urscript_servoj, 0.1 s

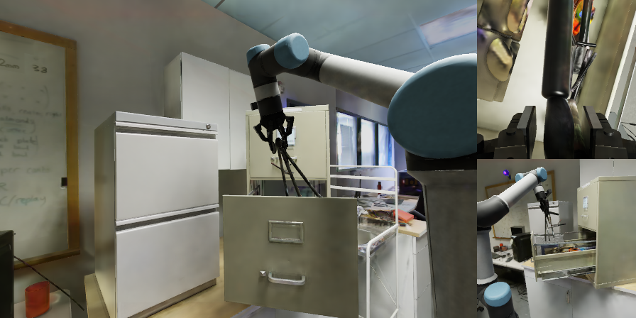R joints -186 -86 53 -61 -108 23, 474 5 576, 4 -32 -95, -50 -82 26, 30. Camera -12 517 529, 81 -58 1, -58 -81 -2
servoj([-3.2488, -1.5074, 0.9301, -1.0652, -1.8885, 0.4045])
rq_move(165)

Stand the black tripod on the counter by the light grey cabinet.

servoj([-3.1211, -1.4754, 0.8199, -1.0999, -1.9925, 0.1609])
rq_move(255)
